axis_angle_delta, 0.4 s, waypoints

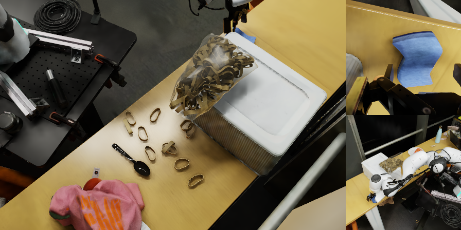R 660 496 43, 28 1 -96, 6 100 3, 89. Camera 821 -320 900, -21 40 -89, 87 49 1

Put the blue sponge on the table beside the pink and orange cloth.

position: 0.9 -0.5 -3.1; rotation: 0.00 0.87 -0.50 0.2
